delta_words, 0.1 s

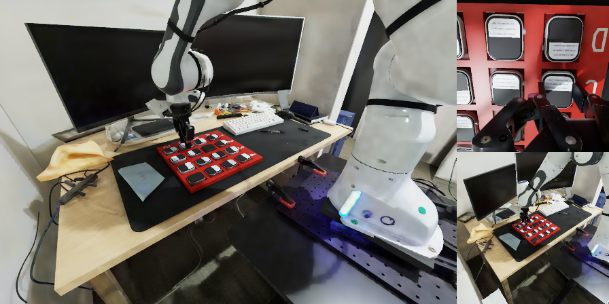R -168 338 625, 0 100 -1, -61 1 79, 40. Camera 368, 0 52 86, 100 -1 0

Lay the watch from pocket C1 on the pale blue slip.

R left 17 up 26 near 19 ccw 8 close 12
